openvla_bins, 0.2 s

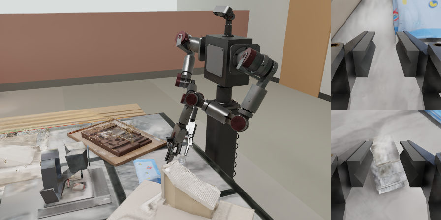R 102 258 1820, -28 88 -39, -92 -13 36, 32. L 15 265 1572, -33 91 24, -23 -33 92, 25. Camera 943, 0 -94 -34

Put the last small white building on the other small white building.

126 130 129 128 128 128 49 128 128 128 128 128 128 81
